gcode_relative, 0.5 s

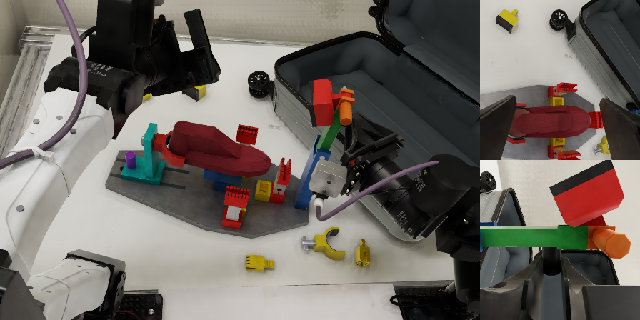R 215 -90 245, 88 48 2, 0 -4 100, 17. L 291 173 274, 83 -41 -38, -20 -86 48, 86. Camera -252 190 710, 63 -15 -76, -8 -99 13

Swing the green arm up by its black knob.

T1 G91 G1 X-1.2 Y-6.6 Z-4.2 A4.7 B-0.8 C0.1 S0.0
